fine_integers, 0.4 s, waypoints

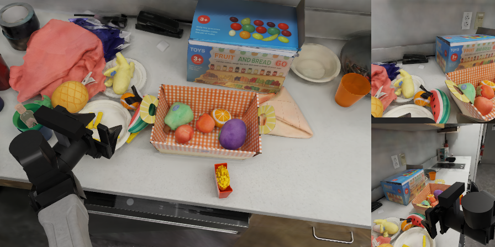R 494 231 143, 94 -31 -13, -31 -95 0, 72. Camera 156 -1 769, 50 6 -86, 13 -99 0
49422,23110,14334,21895,-3528,19182,7162

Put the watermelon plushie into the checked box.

53049,19772,4692,20261,-3878,19699,7148
